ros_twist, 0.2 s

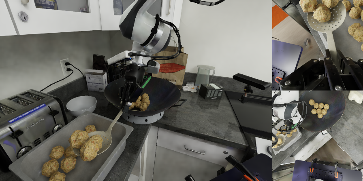R 423 224 211, -45 52 -73, 89 22 -40, 17. Camera 47 362 492, 80 -39 -46, -44 -90 1

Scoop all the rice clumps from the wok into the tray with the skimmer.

twist: {linear: {x: -0.029, y: 0.052, z: -0.049}, angular: {x: -0.21, y: 0.25, z: 0.06}}
gripper: {position: 0.000}
